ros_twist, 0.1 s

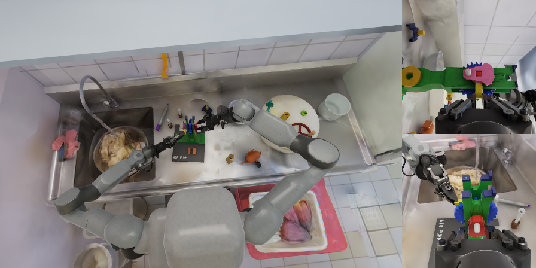R 497 -49 234, 9 71 -70, 99 -13 -1, 32. L 463 28 227, 41 -91 7, -1 7 100, 12. Camera 75 -44 1285, 34 -2 -94, -10 -100 -2

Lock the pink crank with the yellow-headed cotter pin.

right_twist: {linear: {x: 0.000, y: 0.000, z: 0.000}, angular: {x: 0.00, y: 0.00, z: 0.00}}
right_gripper: {position: 0.000}
left_twist: {linear: {x: 0.018, y: -0.002, z: 0.007}, angular: {x: 0.00, y: 0.00, z: 0.00}}
left_gripper: {position: 0.000}
